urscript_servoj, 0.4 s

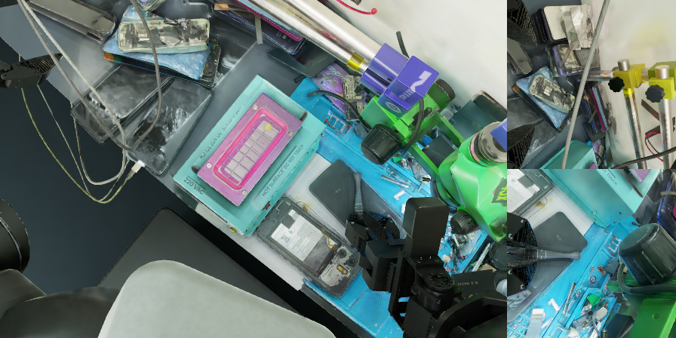R joints -25 -51 50 -122 -76 51 -21, 349 -60 26, 31 50 -81, 64 -74 -20, 13. L joints 33 8 61 -139 2 44 -76, 268 450 186, 76 -30 -58, -37 -93 0, 92. Camera 172 15 1073, 12 10 -99, 62 -79 0
servoj([-0.4307, -0.8944, 0.8718, -2.1295, -1.3311, 0.8883, -0.3708]) # right
rq_move(218) # right
servoj([0.5740, 0.1408, 1.0617, -2.4256, 0.0301, 0.7723, -1.3287]) # left
rq_move(0) # left

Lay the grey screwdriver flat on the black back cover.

servoj([-0.4283, -0.8881, 0.8801, -2.1158, -1.3210, 0.8848, -0.3613]) # right
rq_move(177) # right
